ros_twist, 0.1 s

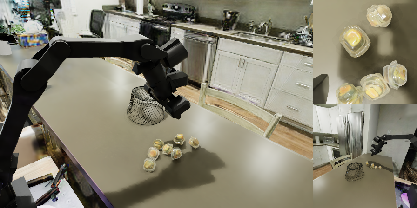R 490 -136 175, 46 -12 -88, -26 -97 -1, 65. Camera 59 -506 517, 60 63 -49, 74 -67 5

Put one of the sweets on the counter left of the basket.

twist: {linear: {x: 0.102, y: 0.026, z: -0.199}, angular: {x: 0.07, y: 0.26, z: 0.09}}
gripper: {position: 0.061}
